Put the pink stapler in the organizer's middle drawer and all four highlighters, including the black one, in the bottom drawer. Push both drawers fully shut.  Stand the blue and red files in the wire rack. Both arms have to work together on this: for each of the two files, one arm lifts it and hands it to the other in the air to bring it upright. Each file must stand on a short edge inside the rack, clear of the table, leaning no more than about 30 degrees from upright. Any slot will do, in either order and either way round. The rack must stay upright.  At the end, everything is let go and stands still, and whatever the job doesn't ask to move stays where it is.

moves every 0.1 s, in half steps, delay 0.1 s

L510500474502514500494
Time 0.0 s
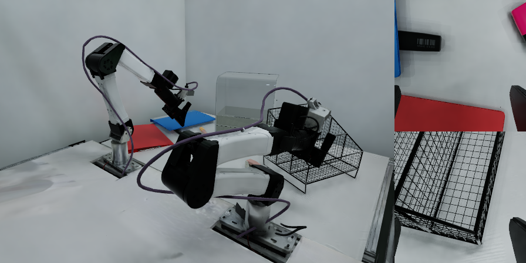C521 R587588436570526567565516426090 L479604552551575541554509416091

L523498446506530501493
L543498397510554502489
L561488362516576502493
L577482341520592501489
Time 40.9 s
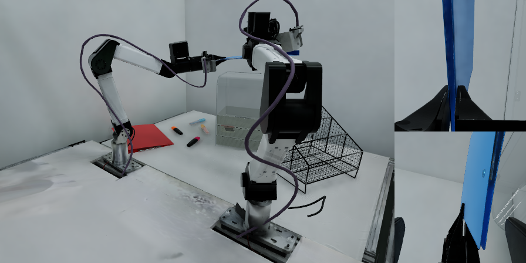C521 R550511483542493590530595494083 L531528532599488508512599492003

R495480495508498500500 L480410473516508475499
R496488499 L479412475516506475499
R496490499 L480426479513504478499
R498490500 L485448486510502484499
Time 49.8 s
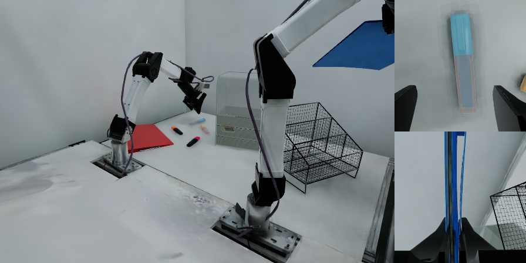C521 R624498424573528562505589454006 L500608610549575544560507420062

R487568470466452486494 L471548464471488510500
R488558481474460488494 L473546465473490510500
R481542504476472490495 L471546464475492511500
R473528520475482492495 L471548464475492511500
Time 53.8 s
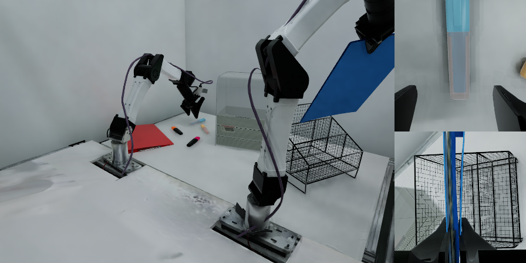C521 R616510432563549561535552422006 L496615606544582537565499424062

R501496504
R497498505
R490502506505498497495
R486504507505498495495
R486498505506498493495
R490492506506498491495
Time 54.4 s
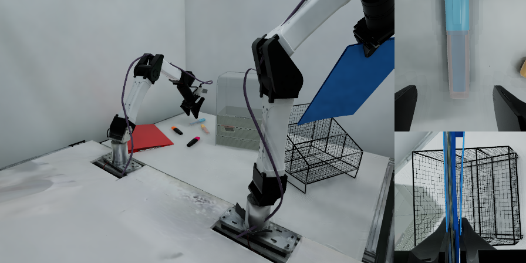C521 R614513432562550561534553422006 L496615606544582536565499424062

R496494507506498491495
R498506508507500496495
R498508508507500497495
R500504508507500497495
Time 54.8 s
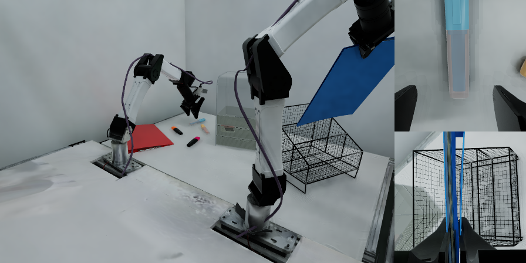C521 R612514432563547561536552423006 L496615606544582536565499424062

R502502509505500495495
R504506507505500495495
R503510507
R503510505
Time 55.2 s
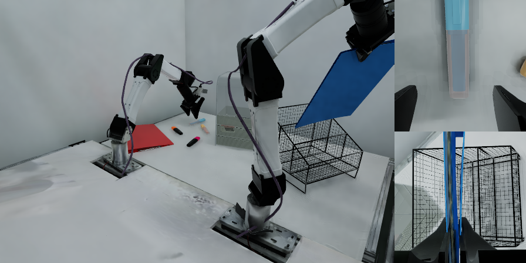C521 R611516432564546562536553423006 L496615606544582536565499424062

R505508505
R504508507
R504508507502500499495
R503510507
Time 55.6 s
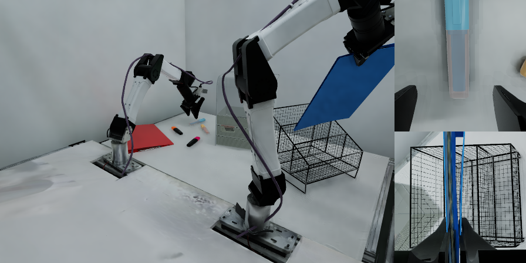C521 R610518432564546562537553423006 L496615606544582536565499424062

R503510507
R501514506
R501510504500504498495
R501508502
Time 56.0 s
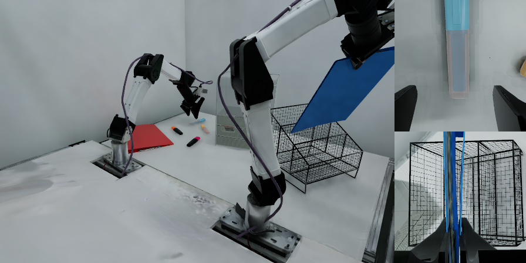C521 R609521433562546563537553424006 L496615606544582536565499424062

R500508500501506496495
R498508500
R499508498
R499506498
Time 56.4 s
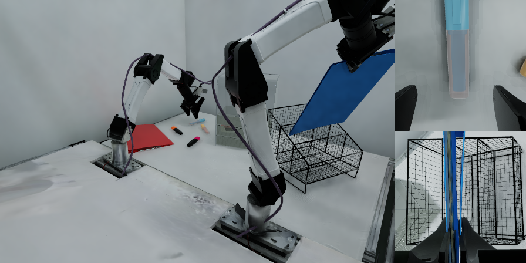C521 R607523433563546562537553424006 L496615606544582536565499424062

R500508498
R499510498
R499510498
R500510498500502500495
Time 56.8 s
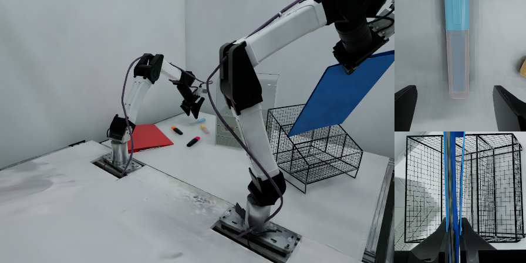C521 R605524433564545562537552424006 L496615606544582536565499424062

R502512499
R502518499499502504495
R502518500
R506518501499500506495
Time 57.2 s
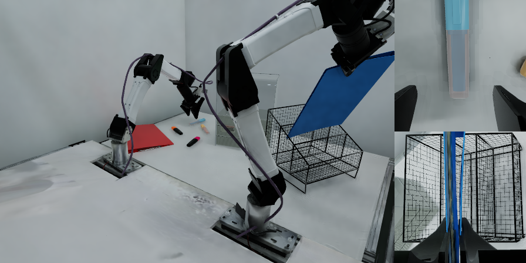C521 R604525433564545562538552424006 L496615606544582536565499424062

R507520506498498508495
R508524508498498510495
R510526509498498510495
R514530511495496511495
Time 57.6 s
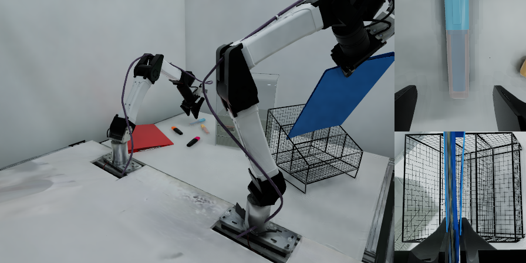C521 R604526433564545563538552424006 L496615606544582536565499424062

R516534512495496513495
R518536512494496515495
R516534512494496515495
R514532510495496513495
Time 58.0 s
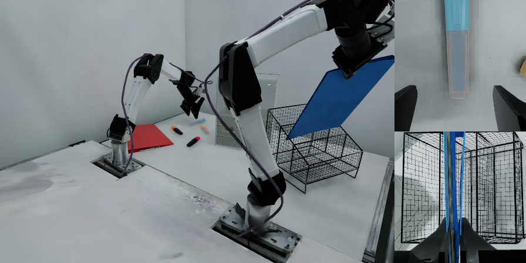C521 R606528435562547563538553424006 L496615606544582536565499424062

R512532511495496513495
R512532511495496513495
R510532511495496513495
R512532511495496513495
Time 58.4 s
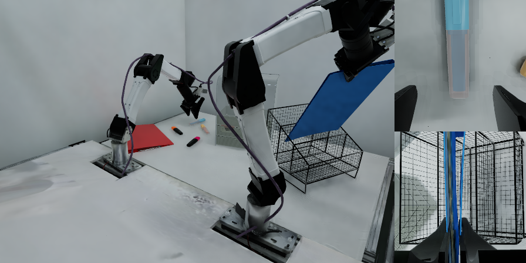C521 R608530436560549563537553424006 L496615606544582536565499424062

R512532511493496511495
R512532511493496511495
R512532511493496511495
R512534509495496511495
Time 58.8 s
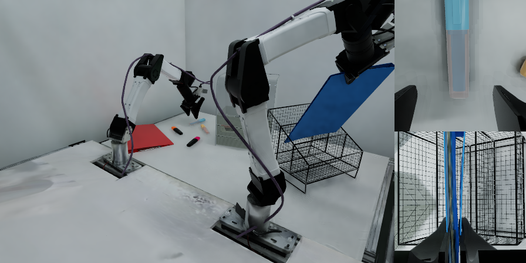C521 R609532437558551564537553424006 L496615606544582536565499424062

R515534508495496511495
R514536510493496511495
R516536510493494511495
R516536512494494509495
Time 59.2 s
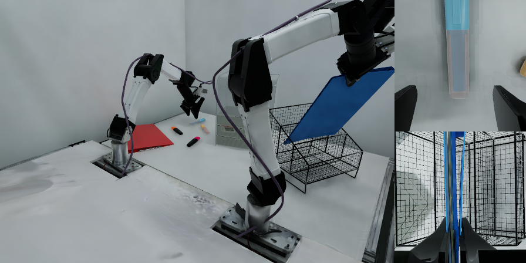C521 R611534439556553564537553424006 L496615606544582536565499424062

R516536510496496509495
R514534510496496507495
R514532510496496507495
R514532511494496507495
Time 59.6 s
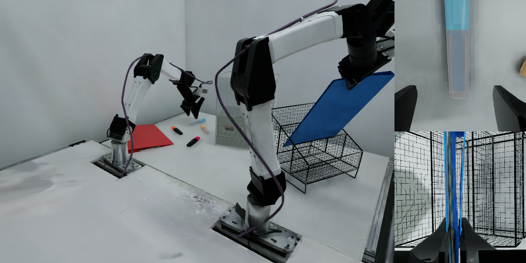C521 R612537439555554564536553424006 L496615606544582536565499424062

R515532514495496505495
R513534515493498504495
R514532511493498504495
R511528513491500502495
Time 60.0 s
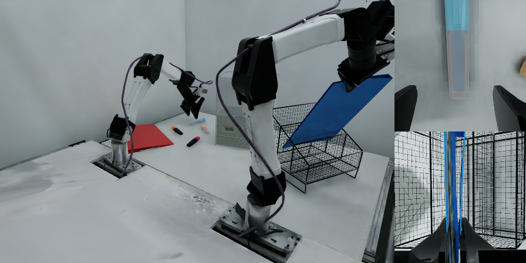C521 R612539441553555564538553424006 L496615606544582536565499424062

R509526512491500502495
R508526516489502502495
R507524514489502502495
R507524514489504502495
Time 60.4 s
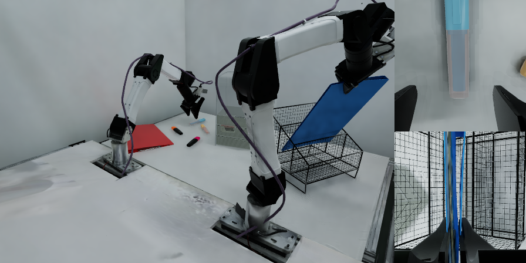C521 R612540444553557563540550423006 L496615606544582536565499424062

R507524512489504502495
R507524512489504502495
R505524512489506502495
R505526512489506502495
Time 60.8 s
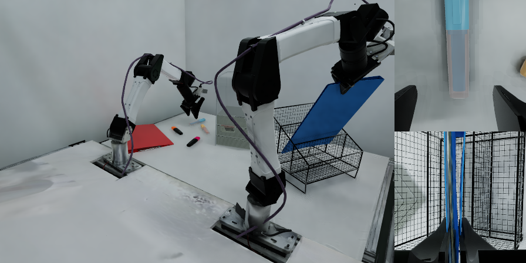C521 R611541446553558562541546421006 L496615606544582536565499424062

R505528514489506502495
R505526512489506502495
R505524512491506502495
R506524510491506502495
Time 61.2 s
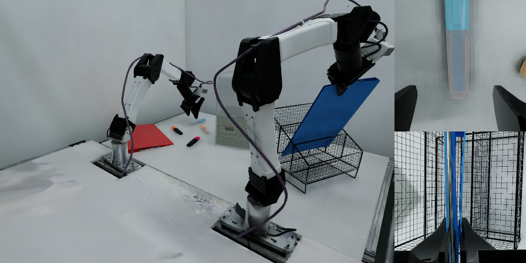C521 R610543449554560559542542420006 L496615606544582536565499424062

R506526510491508502495
R505528512492508500495
R504528511492506500495
R504526509492506500495
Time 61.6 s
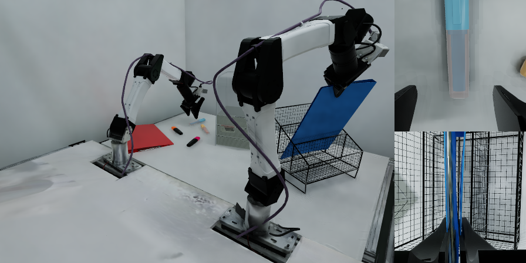C521 R609545451554561558542539418006 L496615606544582536565499424062

R504522507492506500495
R503520507492508500495
R503522507494508501495
R504526507494508501495
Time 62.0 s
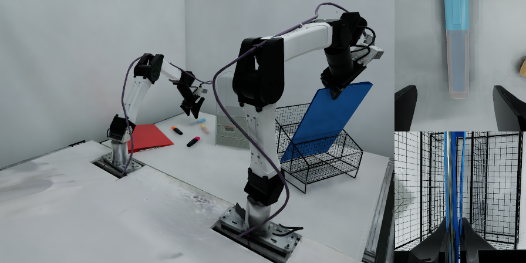C521 R608547453555562556543536417006 L496615606544582536565499424062

R505528505494506501495
R505526503494506501495
R503522503496506499495
R504524499496506499495
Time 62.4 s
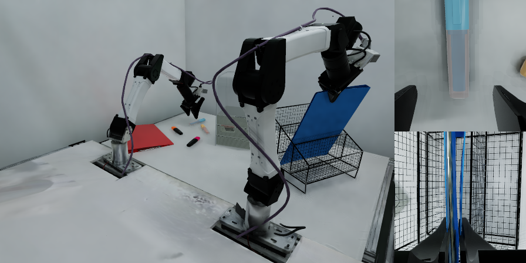C521 R608550454555562555543535417006 L496615606544582536565499424062

R503528497496506501495
R500500500500500500495
R500500500
hold
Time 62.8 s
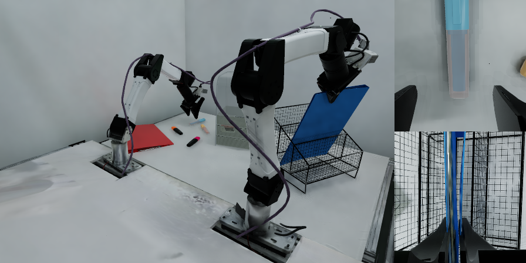C521 R608550454556561556544535417006 L496615606544582536565499424062

hold
R503502495500500500516
R504504491500502500516
R505506489500500500530
R506512485498500501518
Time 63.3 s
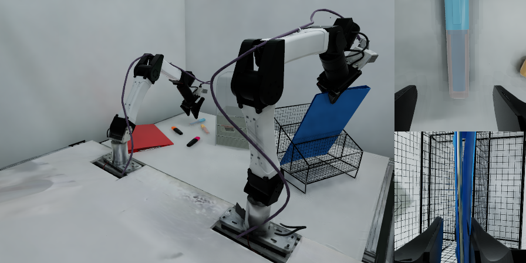C521 R608550455556560556544536418022 L496615606544582536565499424062

R507520481495502503529
R507524479495502503517
R503522478495500503517
R499516477495500503506
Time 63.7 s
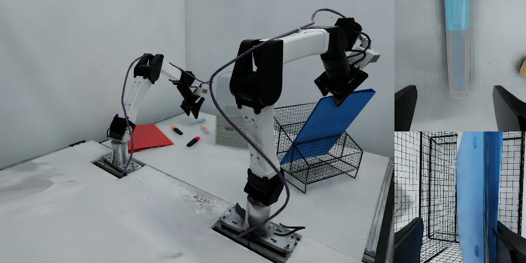C521 R608550453557560557544536418053 L496615606544582536565499424062

R487500466
R476488453493500503500
R463476438493500503500
R453466429491498504500
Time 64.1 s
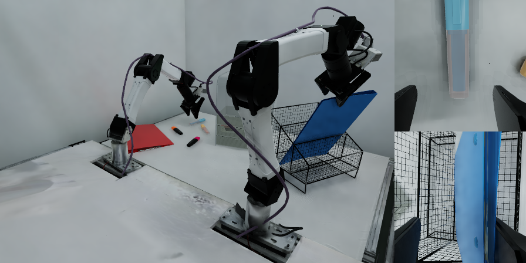C521 R607548450558558557544537418057 L496615606544582536565499424062

R448460449490494498500
R447460471490488491500
R429474520488476483508
R419482557488468474508
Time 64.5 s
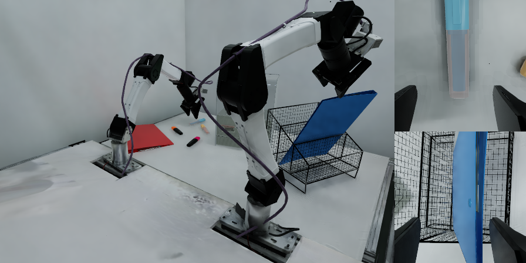C521 R601539444560554559548535419058 L496615606544582536565499424062

R400506593489460469510
R401530604491462467505
R408560610491466469508
R417570616493472468505
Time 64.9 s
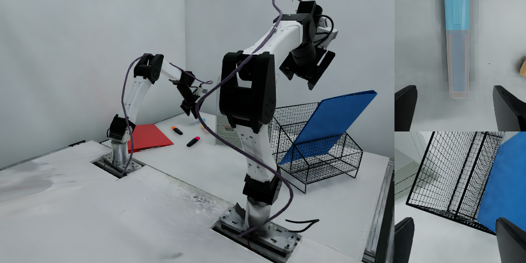C521 R580538459546547575574526438068 L496615606544582536565499424062

R418568620500478465508
R415562624505480462505
R413562623509484461508
R413564625514488460505
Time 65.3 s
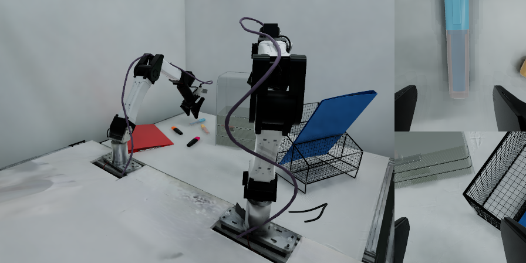C521 R557551480532541585590514460077 L496615606544582536565499424062

R423586615515496464505
R433604608516500467500
R465626588517506473500
R486640575515508479500
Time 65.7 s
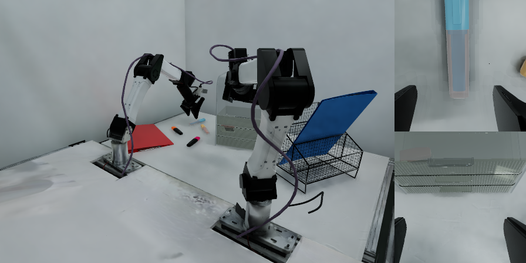C521 R541569495528534590595503470081 L496615606544582536565499424062

R511628556516510485500
R520610546517508490500
R525572533516508493500
R527546525515506495500
